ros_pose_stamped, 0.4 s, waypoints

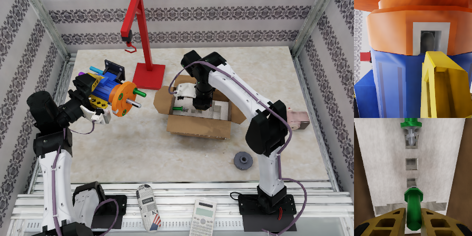R 340 -77 159, 10 0 -99, 98 -14 10, 12. L 289 252 329, 79 -59 -14, -13 6 -99, 86. Camera -169 3 956, 49 2 -87, 0 -100 -2
right_pose: {position: {x: 0.3395, y: -0.0769, z: 0.1594}, orientation: {x: 0.755, y: 0.654, z: 0.040, w: 0.032}}
right_gripper: {position: 0.0122}
left_pose: {position: {x: 0.2892, y: 0.2521, z: 0.3287}, orientation: {x: -0.348, y: 0.671, z: -0.589, w: 0.285}}
left_gripper: {position: 0.0859}

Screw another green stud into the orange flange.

right_pose: {position: {x: 0.3368, y: -0.0757, z: 0.1863}, orientation: {x: 0.736, y: 0.671, z: 0.073, w: 0.050}}
right_gripper: {position: 0.0000}
left_pose: {position: {x: 0.2891, y: 0.2521, z: 0.3285}, orientation: {x: -0.348, y: 0.671, z: -0.589, w: 0.285}}
left_gripper: {position: 0.0457}
